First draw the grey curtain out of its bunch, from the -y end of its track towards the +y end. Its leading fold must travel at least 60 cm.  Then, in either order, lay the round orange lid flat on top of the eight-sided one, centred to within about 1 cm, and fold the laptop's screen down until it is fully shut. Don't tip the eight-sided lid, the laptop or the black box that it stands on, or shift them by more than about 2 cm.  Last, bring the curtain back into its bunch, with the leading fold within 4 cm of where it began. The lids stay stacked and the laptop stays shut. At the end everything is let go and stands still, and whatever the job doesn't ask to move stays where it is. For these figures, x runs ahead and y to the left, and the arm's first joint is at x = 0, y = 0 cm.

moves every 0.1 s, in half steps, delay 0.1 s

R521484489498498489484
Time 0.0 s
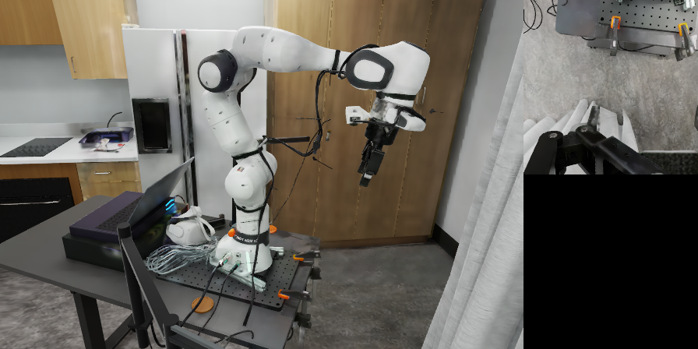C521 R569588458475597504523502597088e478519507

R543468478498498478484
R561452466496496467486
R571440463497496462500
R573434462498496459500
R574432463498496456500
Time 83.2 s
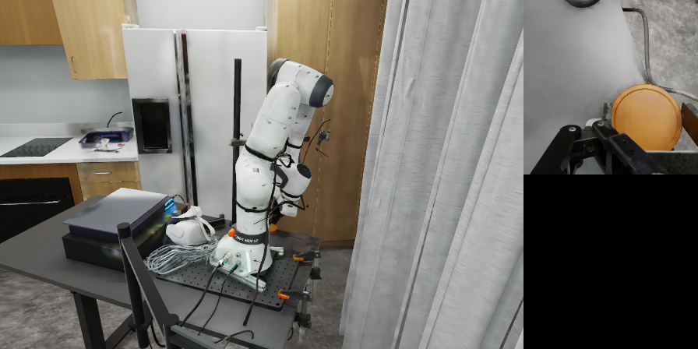C521 R510691572461588528561502579067e533529523

hold
hold
hold
R498498501500502500514
R498498501500502500512
R500500500500500500512
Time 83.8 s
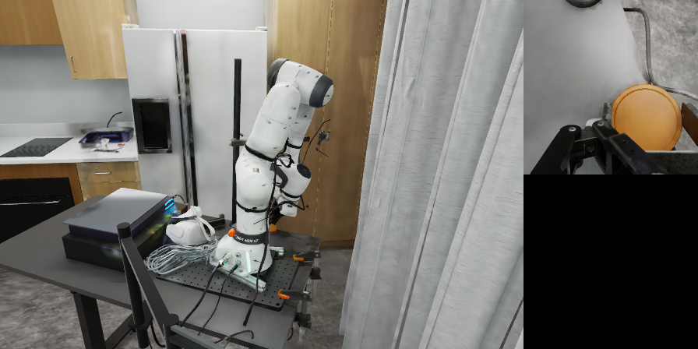C521 R509691572461588528562502579070e533529523

R501500502500500500507
hold
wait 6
R507490496
R512478493
R534466479
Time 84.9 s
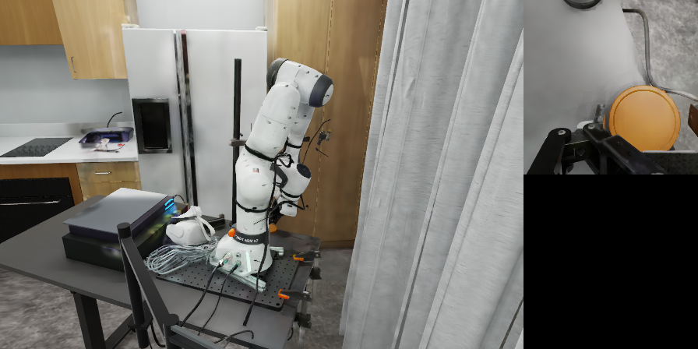C521 R509690572461588528562502579079e531528523

R558456464497502499500
R575452451494504499500
R592432447491510501500
R601416453488514503500
R598394464485512502500
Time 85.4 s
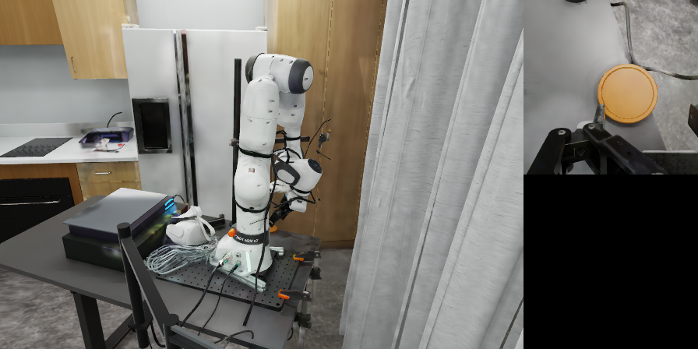C521 R519682569459587529563504577079e512521519

R593376475482510502500
R576362486481502500500
R565352490482496497500
R552348489483490496500
R542346488483486496500
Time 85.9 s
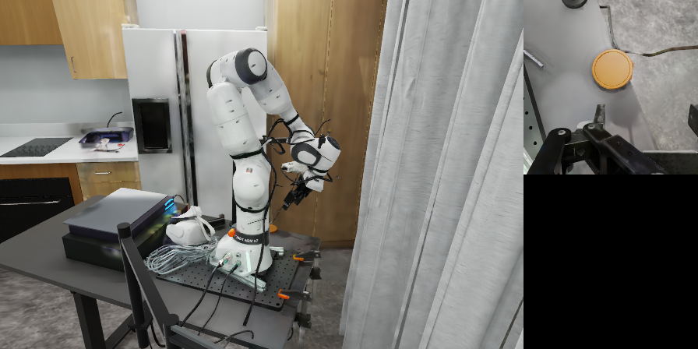C521 R533660567457588522564513576079e480520519

R535346488486482497500
R531346490487480499500
R530346491490478499500
R530346491490476499500
R530348495493474500500
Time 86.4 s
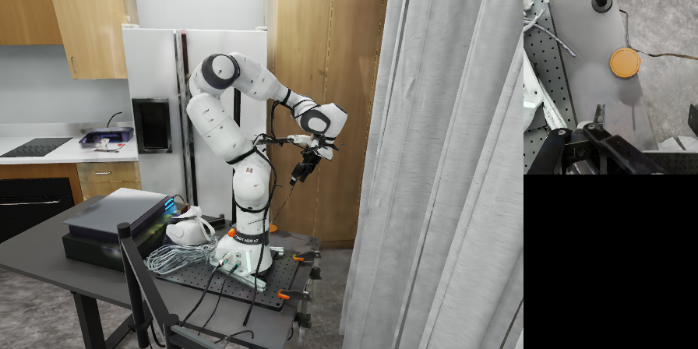C521 R538633564457590508554518582079e462526519

R531348497493474500500
R535348499494472499500e522490501
R540348501496470498500
R547348504498468497500
R553348505499468494500
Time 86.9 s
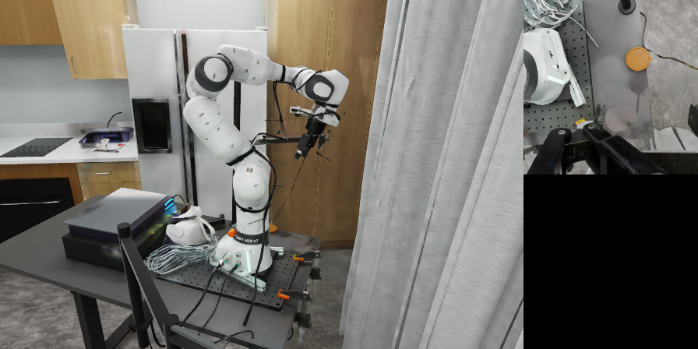C521 R540605564460592496541522588079e460527518

R563350510499468491500
R574354517501468490500
R591362528504468483500
R603370537505468478500
R608394541505472473500
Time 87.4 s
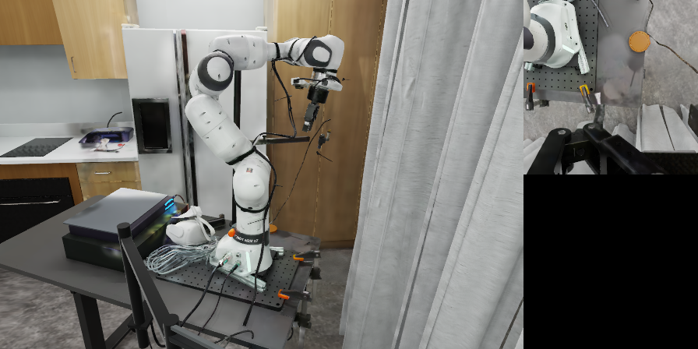C521 R547579567474596488527519594079e462525517

R609414542505474473500
R612438548504478469500
R622452551507480465500
R627462552507482462500
R628468550506484461500
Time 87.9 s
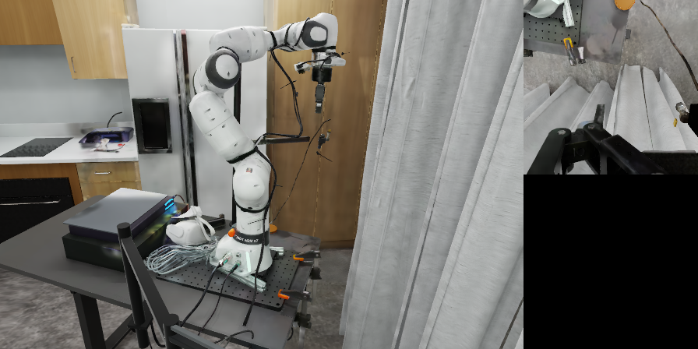C521 R560565575497599487519513597079e467524518

R631474548505486459500e524498530
R632478545506488456500e519502531
R636480540506488456500
R634482534503490456500
R634484522501492457500
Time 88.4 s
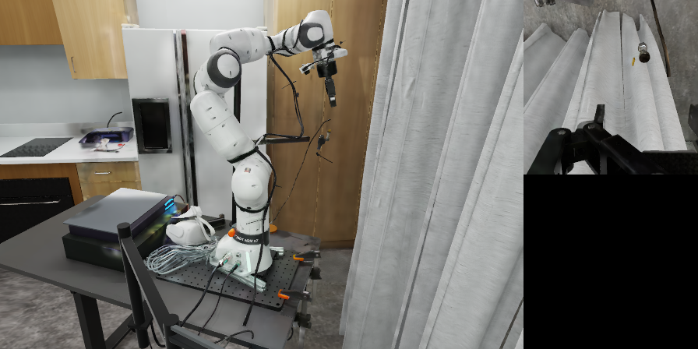C521 R577559586525596492516504599079e467524521

R634488518500494458500
R635486505499496461500
R634482496498498463500
R631478487499500468500
R621476483497500473500
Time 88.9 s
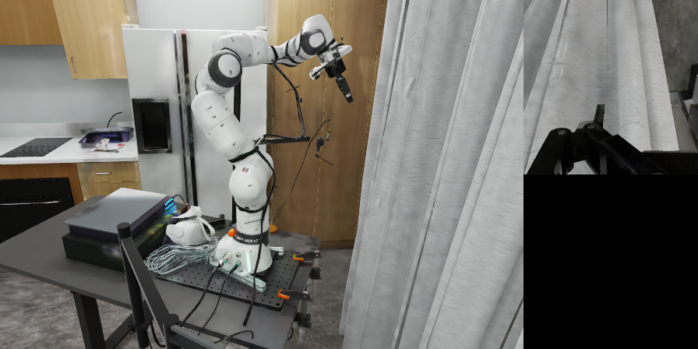C521 R595555590549587493513500599079e467525525

R603480483498500482500
R593482487498498485500
R585484489500498488500
R582484491501498490500
R574486494502498492500
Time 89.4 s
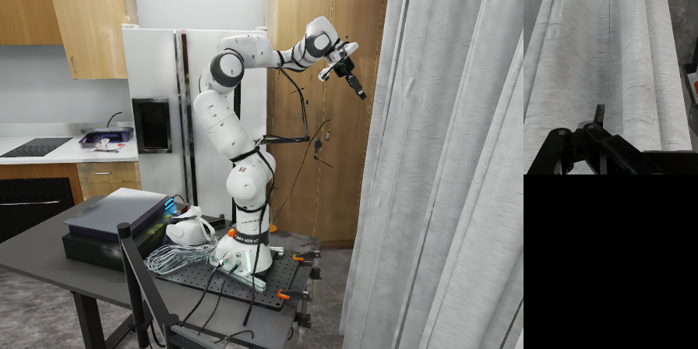C521 R606552588559580491514501599079e469526528

R570486494503498493500
R564488497501498494500
R563488496
R564488497502498496500
R564486497504496495500
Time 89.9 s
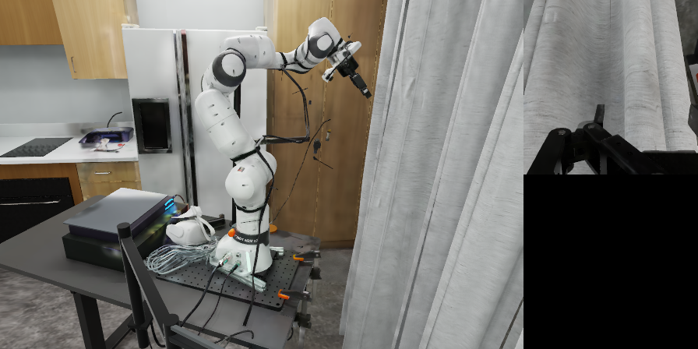C521 R611550587562578490514502599079e471525529

R562486497504496495500
R556490495
R550492497
R547494496
R545494496
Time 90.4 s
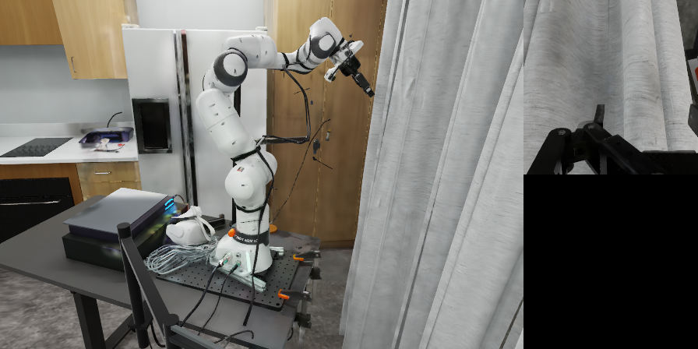C521 R613549587564576491514501599079e472525529

R545494496
R545494496
R540498496
R529500498
R515500502
R502498503
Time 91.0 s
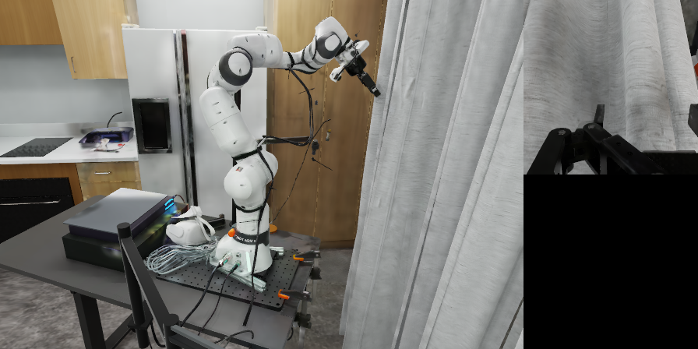C521 R619549586564576492513499599079e476524529

R495498503
R491500501
R492502498
R492502495
R494500494
